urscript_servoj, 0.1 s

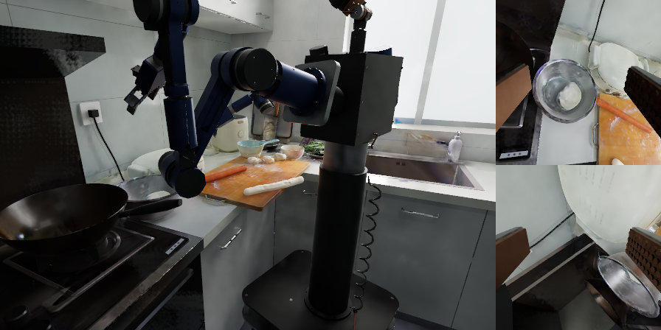R joints -4 80 -68 -138 -16 -8, 590 161 231, 47 74 -48, -60 -13 -79, 75. L joints -95 -76 -146 108 -129 154, 316 531 401, 77 0 -63, 31 -87 38, 75. Camera -453 883 490, 66 -68 -32, -71 -70 0
servoj([-0.0665, 1.3967, -1.1896, -2.4024, -0.2876, -0.1467]) # right
rq_move(0) # right
servoj([-1.6664, -1.3240, -2.5533, 1.8775, -2.2575, 2.6932]) # left
rq_move(0) # left

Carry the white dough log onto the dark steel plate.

servoj([-0.0855, 1.3765, -1.3728, -2.3633, -0.4410, 0.0580]) # right
